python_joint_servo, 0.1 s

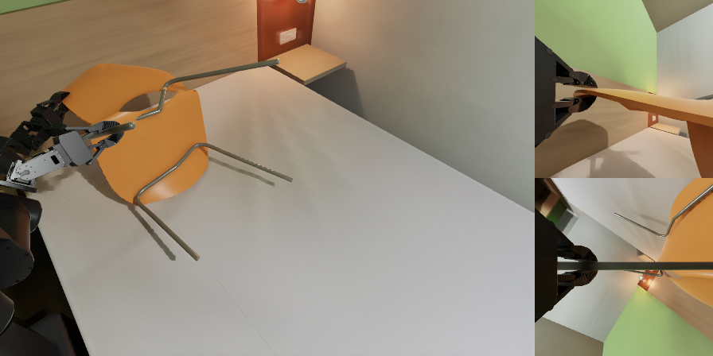R joints -108 -34 108 -123 38 65 42, 606 -10 545, 96 25 -12, -3 52 85, 14. L joints -17 52 -27 -115 -52 70 -6, 568 504 419, 81 57 16, 15 6 -99, 15. Camera 499 -760 1042, 44 51 -73, 76 -65 0
right.servo_j([-1.889, -0.594, 1.893, -2.138, 0.671, 1.137, 0.741])
right.gripper.move(0.014)
left.servo_j([-0.302, 0.907, -0.464, -2.006, -0.908, 1.221, -0.100])
left.gripper.move(0.015)

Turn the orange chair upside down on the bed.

right.servo_j([-1.873, -0.594, 1.891, -2.125, 0.667, 1.157, 0.740])
right.gripper.move(0.000)
left.servo_j([-0.305, 0.895, -0.472, -2.011, -0.920, 1.212, -0.086])
left.gripper.move(0.000)
